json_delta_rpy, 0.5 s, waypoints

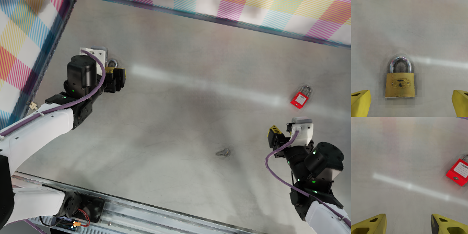R 365 -272 78, 82 21 -53, 30 -95 8, 40. L 422 306 88, 76 9 -64, 13 -99 1, 76. Camera 142 16 748, 26 6 -96, 23 -97 1

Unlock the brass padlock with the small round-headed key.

{"right": {"position": {"x": -17.6, "y": 29.6, "z": 13.3}, "rotation": {"roll": -12.7, "pitch": 7.1, "yaw": 23.0}}, "left": {"position": {"x": 10.5, "y": 10.1, "z": -14.2}, "rotation": {"roll": -3.6, "pitch": 26.5, "yaw": -0.1}}}
